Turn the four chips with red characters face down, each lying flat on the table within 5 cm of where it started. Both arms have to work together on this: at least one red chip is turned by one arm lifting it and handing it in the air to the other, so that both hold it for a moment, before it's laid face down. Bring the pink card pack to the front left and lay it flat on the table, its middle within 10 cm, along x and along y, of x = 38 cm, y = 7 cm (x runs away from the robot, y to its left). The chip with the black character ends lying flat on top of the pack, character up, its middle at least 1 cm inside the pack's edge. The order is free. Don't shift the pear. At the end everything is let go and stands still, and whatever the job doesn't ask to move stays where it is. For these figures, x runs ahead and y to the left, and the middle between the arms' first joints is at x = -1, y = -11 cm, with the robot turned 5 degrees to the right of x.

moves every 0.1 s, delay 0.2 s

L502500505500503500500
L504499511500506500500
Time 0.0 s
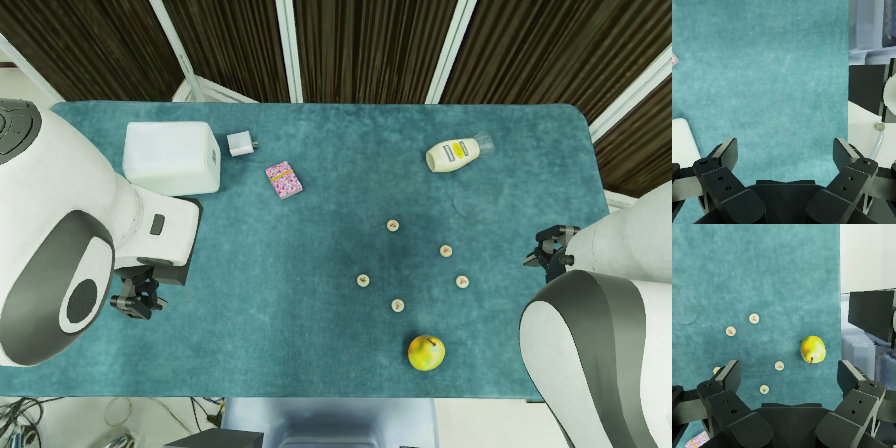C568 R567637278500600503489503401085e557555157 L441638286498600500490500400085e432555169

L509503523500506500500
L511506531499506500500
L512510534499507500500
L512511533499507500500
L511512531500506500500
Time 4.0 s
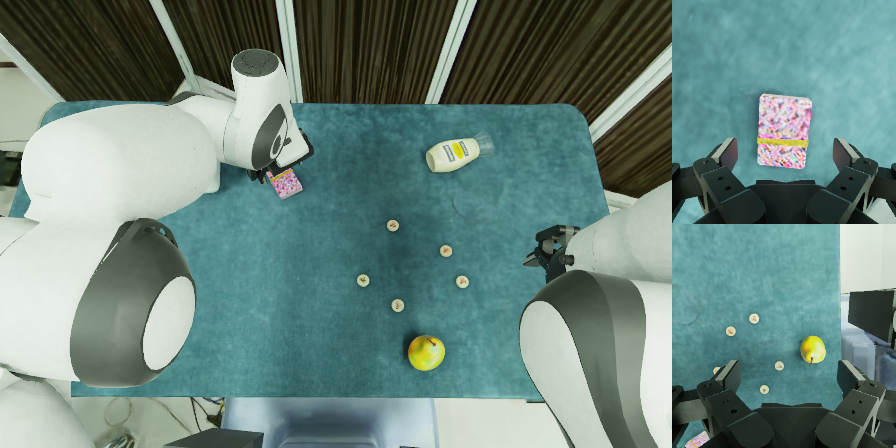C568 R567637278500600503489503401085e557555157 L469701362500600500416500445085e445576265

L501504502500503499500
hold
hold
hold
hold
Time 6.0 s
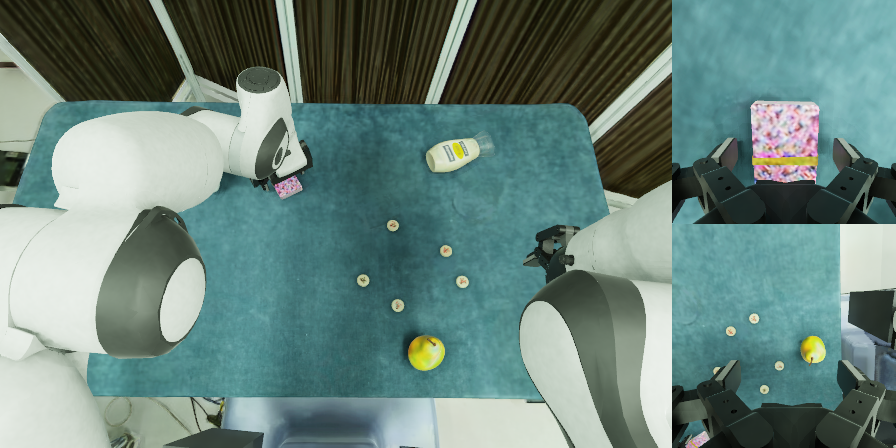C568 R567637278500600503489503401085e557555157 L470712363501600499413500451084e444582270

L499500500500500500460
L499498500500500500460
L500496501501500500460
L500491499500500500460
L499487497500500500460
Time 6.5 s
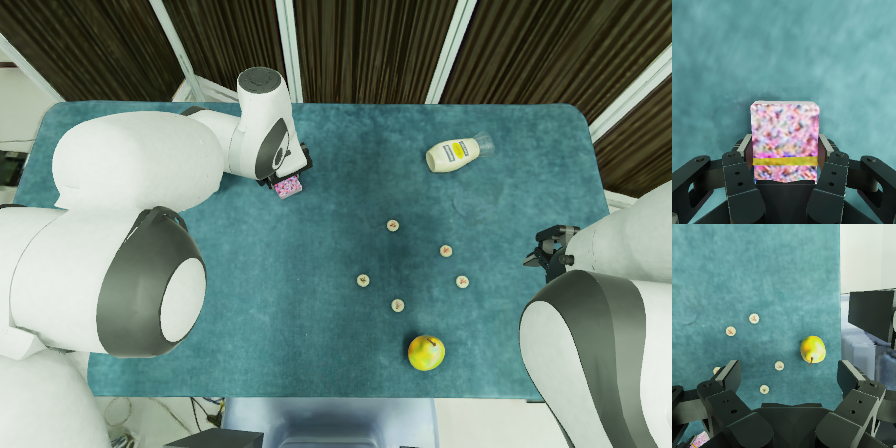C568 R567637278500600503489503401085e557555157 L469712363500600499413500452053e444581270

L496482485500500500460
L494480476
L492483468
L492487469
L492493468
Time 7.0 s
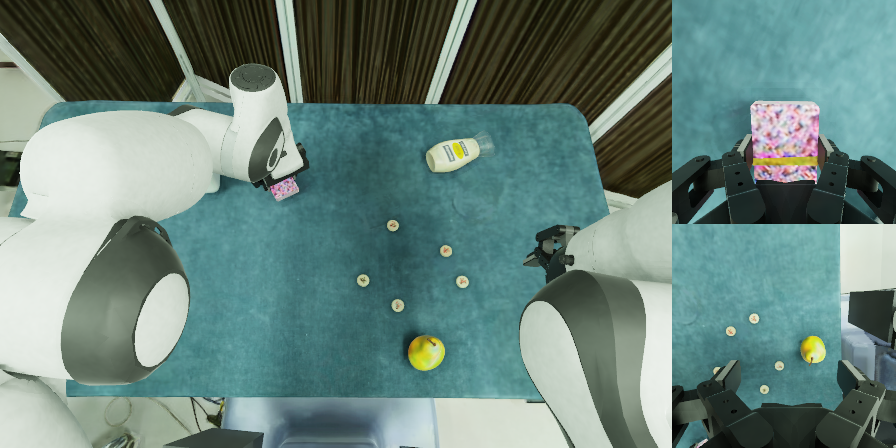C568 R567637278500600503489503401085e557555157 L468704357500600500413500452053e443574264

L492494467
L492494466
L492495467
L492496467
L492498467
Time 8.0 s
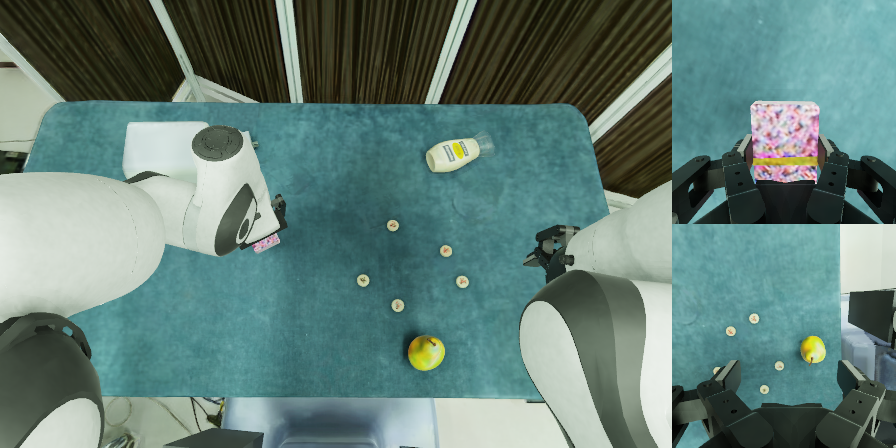C568 R567637278500600503489503401085e557555157 L459700324500600499413500452053e440557243

L493502468
L493503471
L493504474
L494504479
L495505480
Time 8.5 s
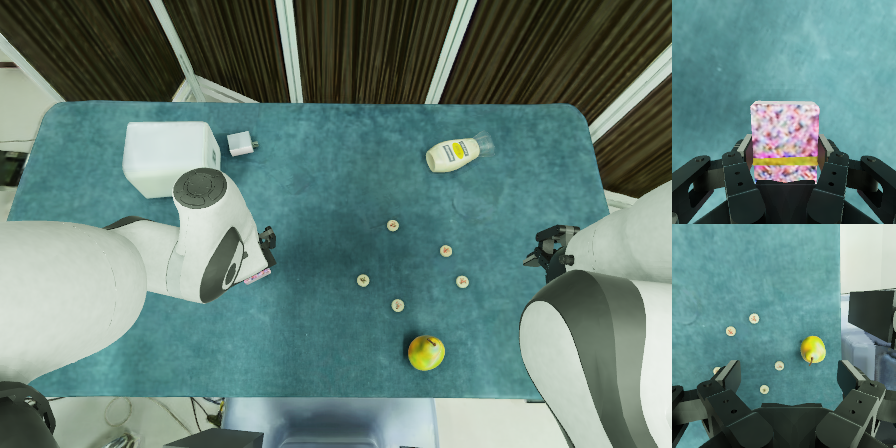C568 R567637278500600503489503401085e557555157 L455702307500600500413500452053e439553235

L496505484
L496505485
L497505488
L497506490
L498507493
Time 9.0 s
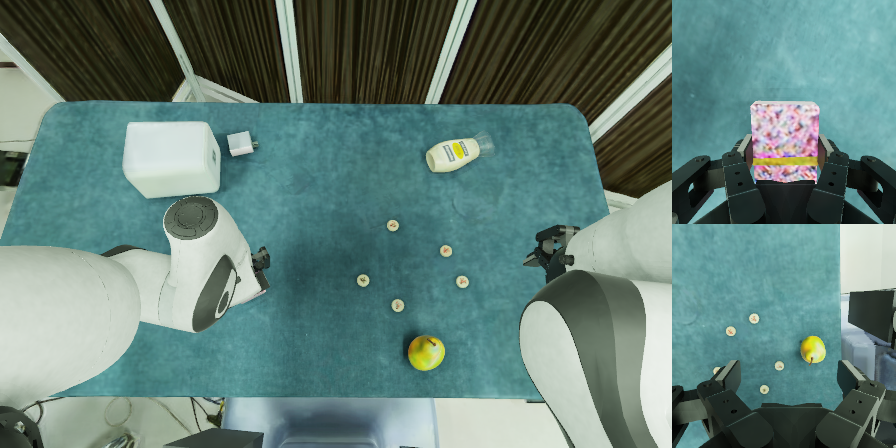C568 R567637278500600503489503401085e557555157 L453705299501600500413500452053e438552232

L498508495
L499505497
L499504499
L499505499
L499505499
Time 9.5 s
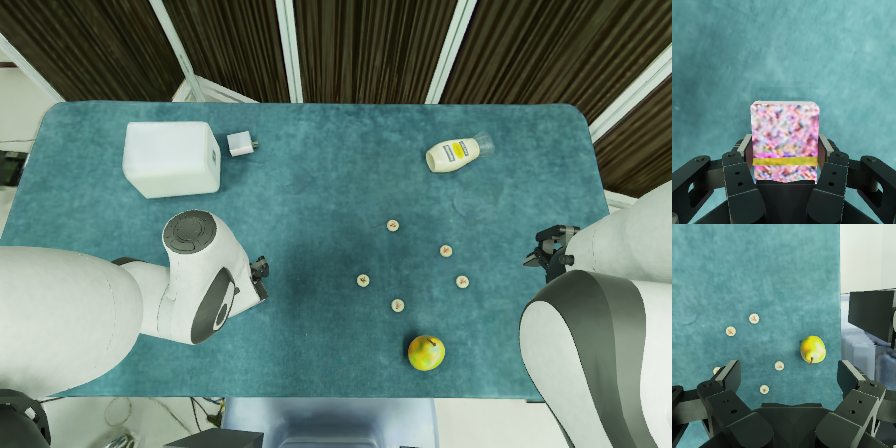C568 R567637278500600503489503401085e557555157 L452708296501600500412501452053e438553234

L500506499
L501505500
L501505500500500501528
L500503500500500501528
L500500501500500500528
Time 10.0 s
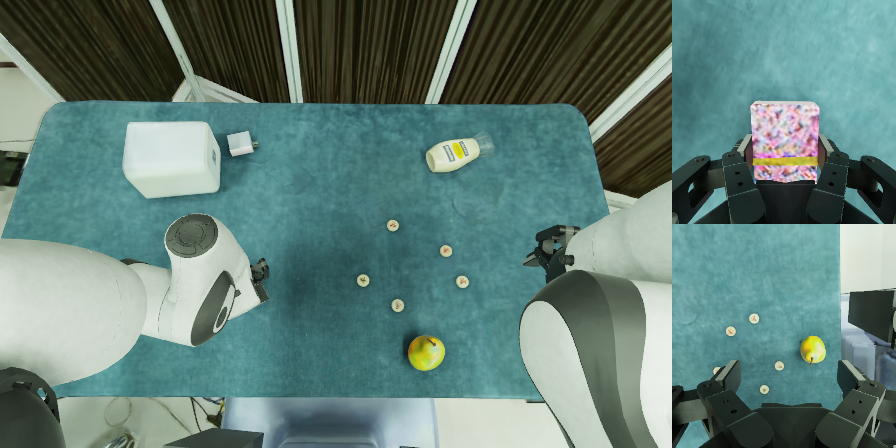C568 R567637278500600503489503401085e557555157 L452711296501600500412500452053e438554237

L499499500500500500521
L499500499500500500512
hold
hold
hold
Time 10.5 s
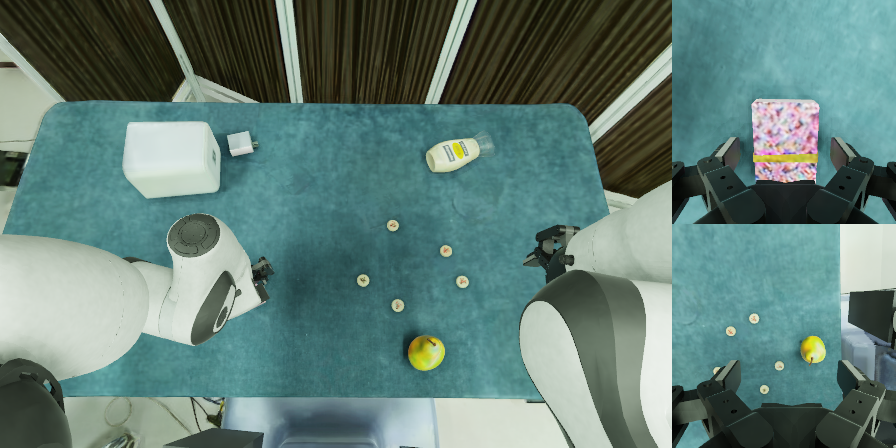C568 R567637278500600503489503401085e557555157 L452711296500600500412500452081e439554237

hold
L500488500
L500478500
L506479500500492500464
L511491499499485500464
L524499501499483500466
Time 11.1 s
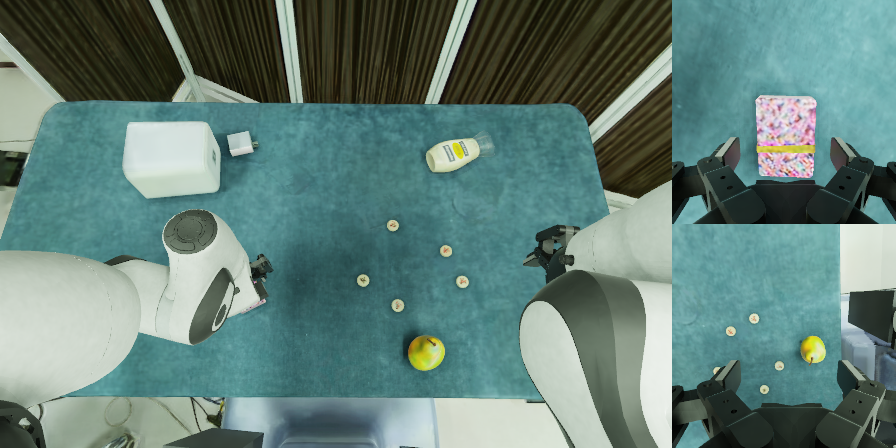C568 R567637278500600503489503401085e557555157 L452706296500600500414500449079e439552232

L532495504500483500475
L536492506500483500485
L535494503499483500494
L533497504499483500500
L535498504500483500500
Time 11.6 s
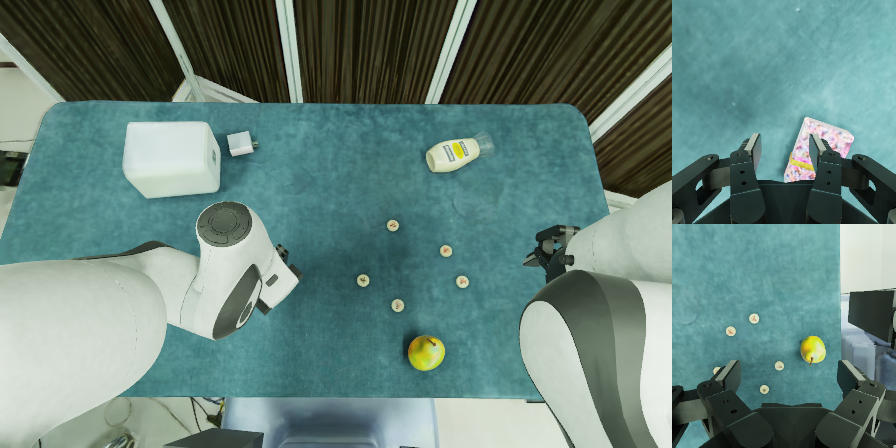C568 R567637278500600503489503401085e557555157 L466702297500600500434500425044e442551230

L535499504500483500500
L534499504500483500500
L534500505499483500500
L535501505499483500500
L533501505499483500500
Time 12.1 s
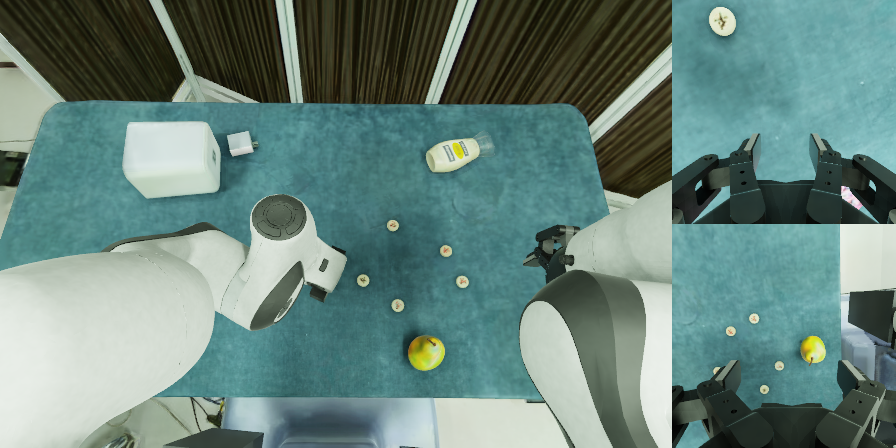C568 R567637278500600503489503401085e557555157 L486701300500600500465500406044e447553232

L531501504500483500500
L526501504500483501500
L524502503500483501500
L521502503499483500500
L519502503499483500500
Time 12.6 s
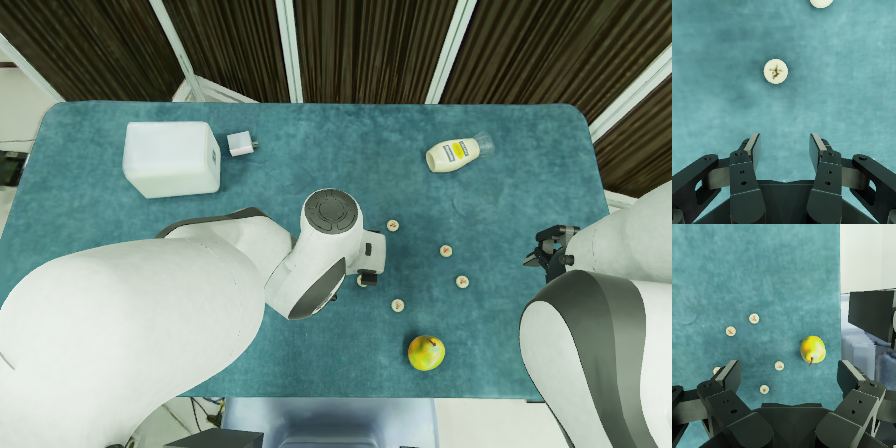C568 R567637278500600503489503401085e557555157 L501701301500600500498500400044e452556236

L516502503499483500500
L516502503500483500500
L514503502500483500500
L512503501500483500500
L507502501500490500500
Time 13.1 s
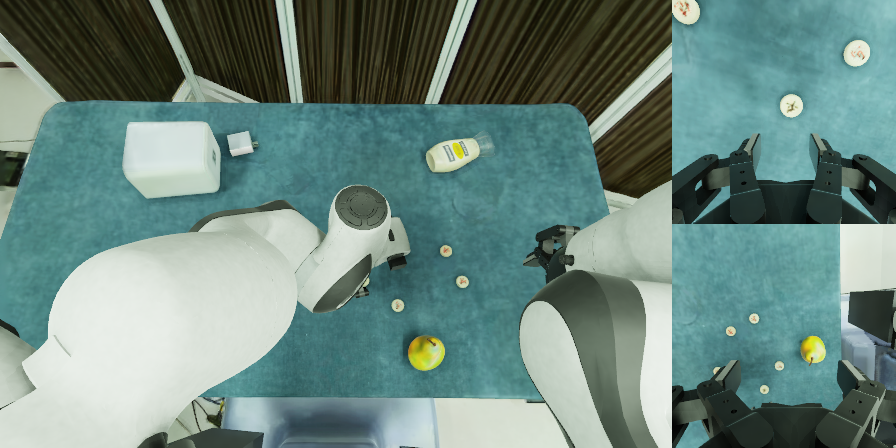C568 R567637278500600503489503401085e557555157 L509701302500600500527500404044e456558238

L506502501499490500500
L506502502499486500500
L507502501500491500500
L507502500500490500500
L505502501500485500500
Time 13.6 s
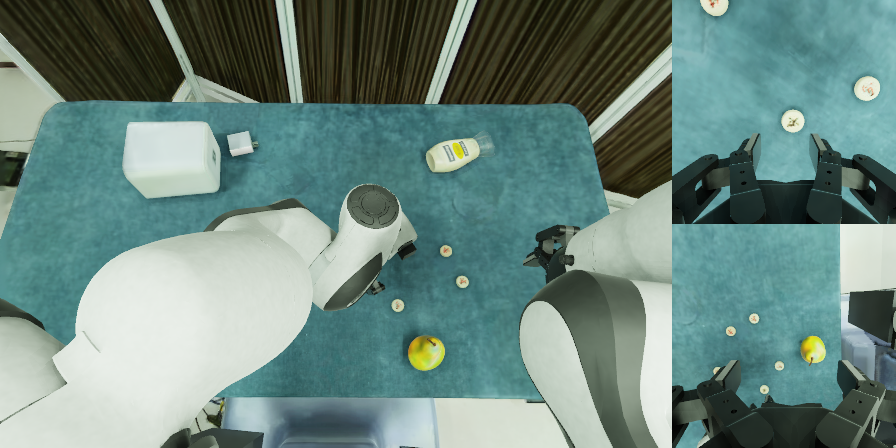C568 R567637278500600503489503401085e557555157 L513702303501600500549500413044e459559239

L507503502500483500500
L508504501499483500500
L505503500499490500500
L501502501
hold
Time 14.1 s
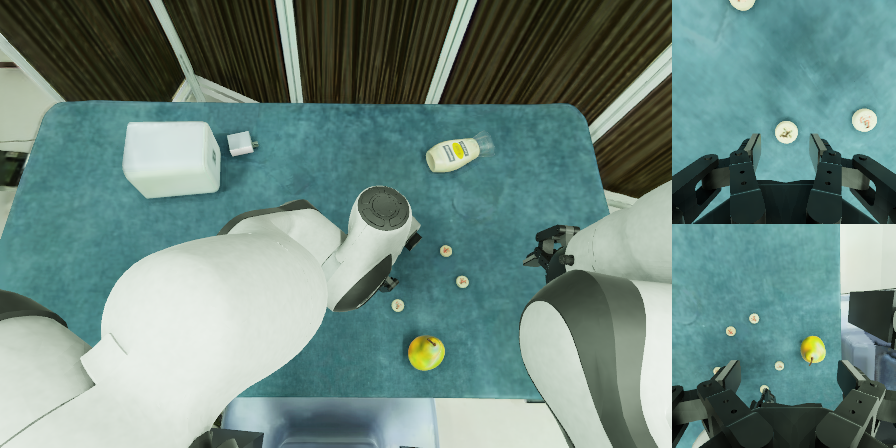C568 R567637278500600503489503401085e557555157 L516703303500600500570500429044e461560239

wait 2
L500509498
L500516497
L500519497
L501515499
L500511500
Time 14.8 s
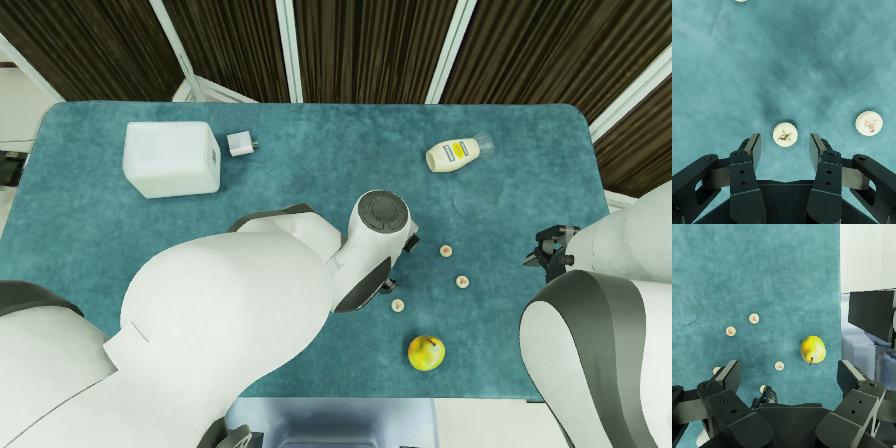C568 R567637278500600503489503401085e557555157 L516707302500600499571499429044e463561241

L500510501
L500507501501500500460
L501503501501500500460
L501500500500500500460
L500501500500500500467
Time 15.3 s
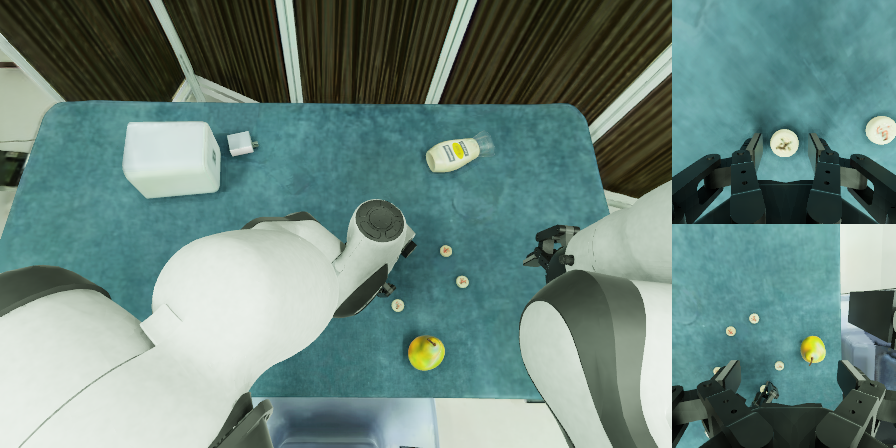C568 R567637278500600503489503401085e557555157 L516712302500600500571500429037e465564244

R500502504500497500460 L499498501500500500476
R501503508500494500460 L499495501500500500476
R502513514500493500463 L498487500500500500476
R503521516499493500473 L496482499
R502527515499493500483 L487477498
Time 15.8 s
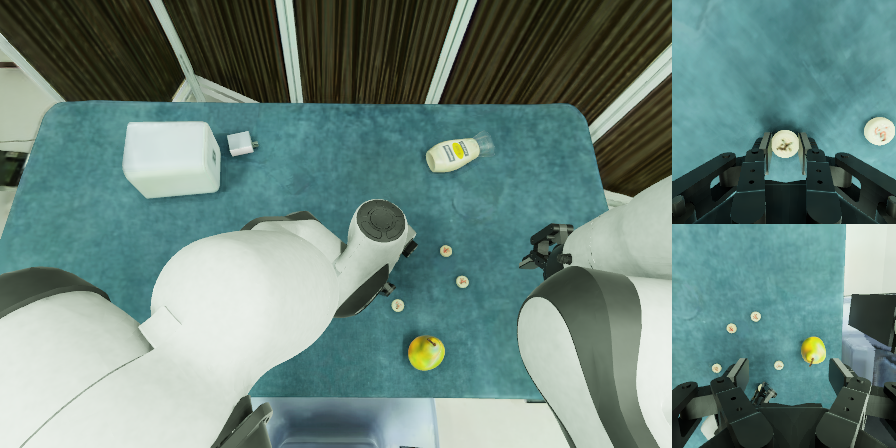C568 R567638280500600503495503400066e557554160 L516711302500600500571500429024e464563242

R502526514500493500493 L478476497
R502524512501493499500 L470479497
R502525511500493499500 L467484496
R502527511500493500500 L466490495
R502527512500494500500 L466492495
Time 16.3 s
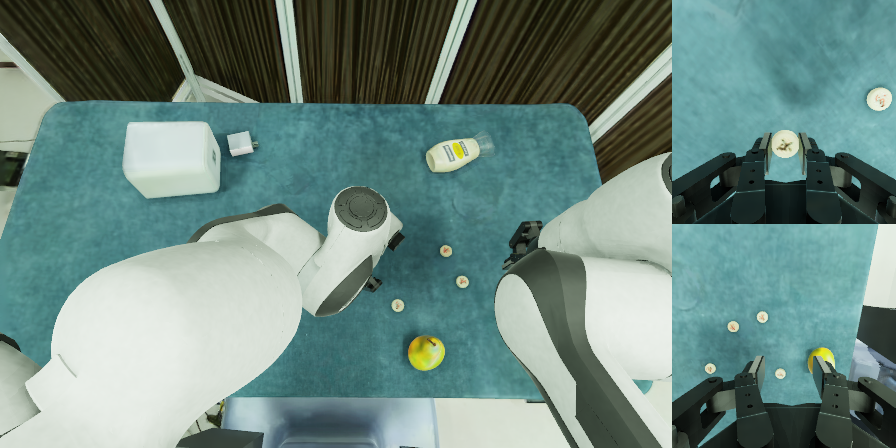C568 R568652287500600502510502401044e560550173 L505699301500600500571500430024e456556234

R502526511500494500500 L466493496
R501526510500493500500 L465495496
R502526511500493500500 L465498496
R503527510500493500500 L465498496
R501527510500493500500 L466499496
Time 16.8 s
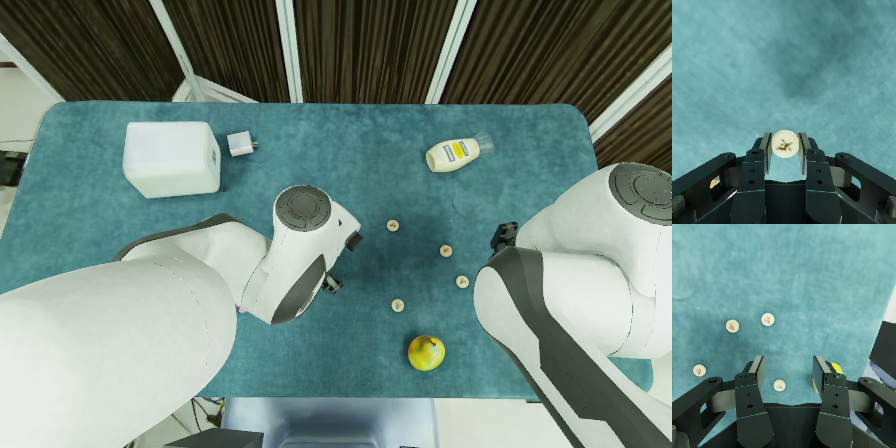C568 R569664291499600502521502402044e561548184 L488696299500600500571500430024e448552228

R501527510500493500500 L465500497
R501527510500493500500 L466502497
R501527510500493500500 L468503497
R501526510500493500500 L472504497
R501526510500494500500 L475504497
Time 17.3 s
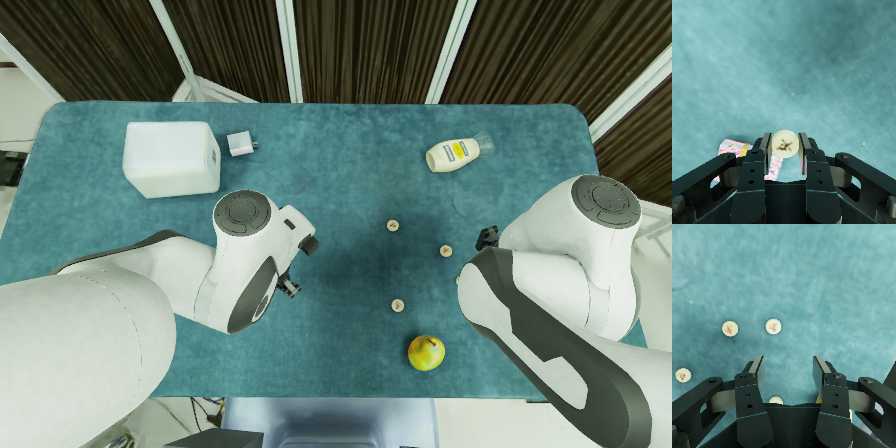C568 R569679296500600501534501406044e562547199 L470697298500600500571500430024e442550224

R501525509500494500500 L479505497
R501524508500493500500 L481505498
R501521507500493501500 L484506498
R501519507500493501500 L485507499
R501517506500493500500 L488508499
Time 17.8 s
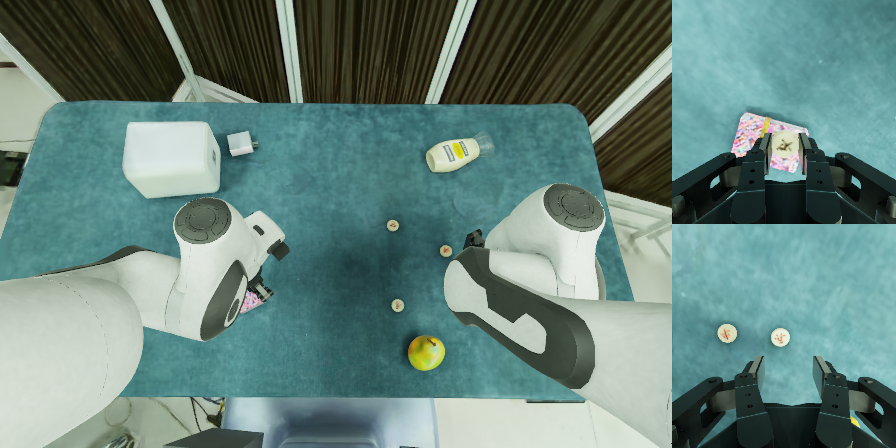C568 R570691299500600501546501411044e561550214 L458699296500600500571500430024e440550224

R500516505500494500500 L491509500
R500514504500494500500 L493509500
R500512504500493500500 L494509500
R500507502500496500500 L497505500
R500506502500496500500 L499504500
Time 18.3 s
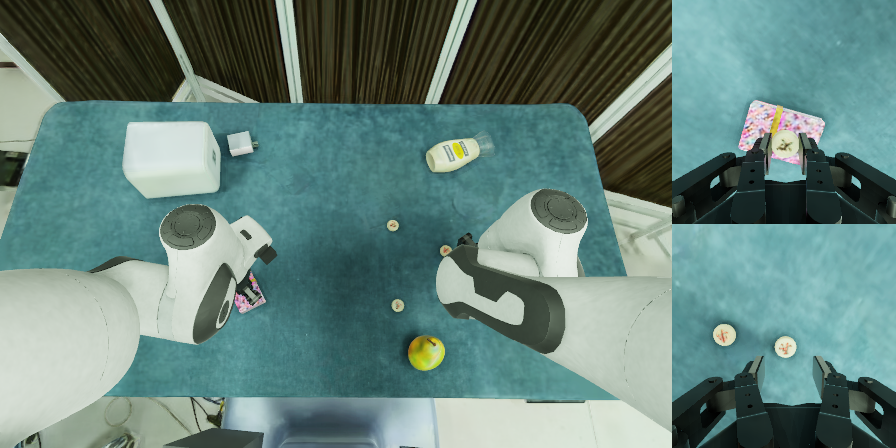C568 R570700301500600500558500419044e561553223 L453704296500600500571500429024e440551228

R500506502500495500500 L499505500
R501507502500496500500 L499506500
R501507502500496500500 L500506501
R501506502500494500500 L501506501
R500508502500493500500 L500505501
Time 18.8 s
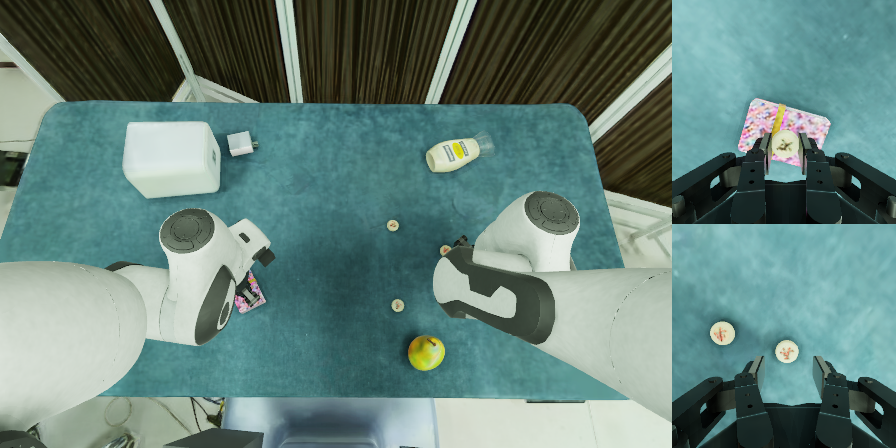C568 R570702302500600500563500423044e561554226 L452706296500600500571500429024e441552230

R501509502500493500500 L500504501
R501506502500496500500 L500501501
R501502502
hold
hold
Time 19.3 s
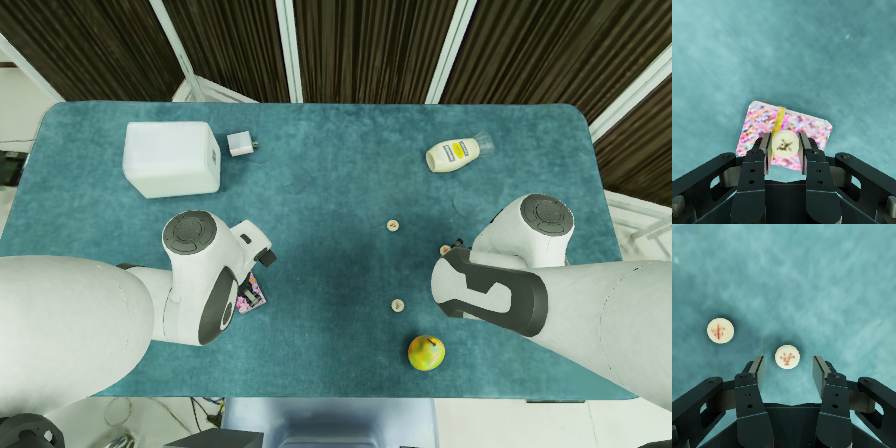C568 R570705302500600500571500429044e561555229 L452707296500600500571500429024e442552232

hold
hold
hold
R499506499 L500500500500500500520
R498511499 L500499500500500500520
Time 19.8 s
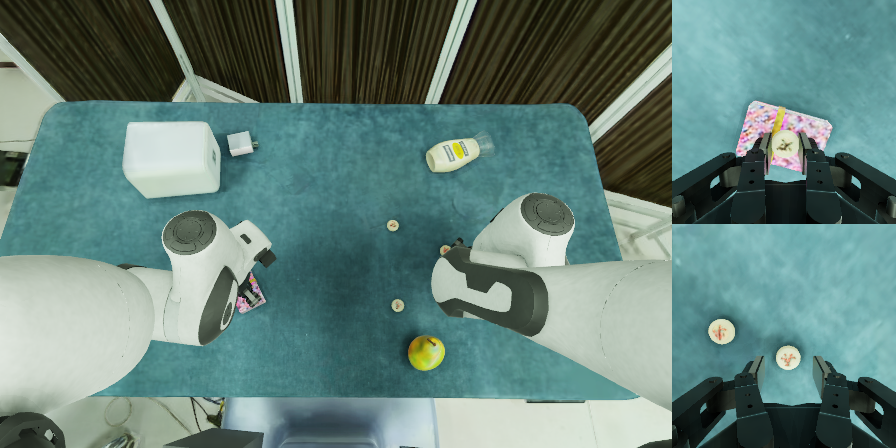C568 R570705302500600500571500429044e561556230 L452707296500600500571500429024e441552232

R498513500 L500499500500500500520
R499511501 L500498500500500500513
R500507501 L500493500500500500505
R501507501 L499488500
R500505501500500500460 L500485499499500496500
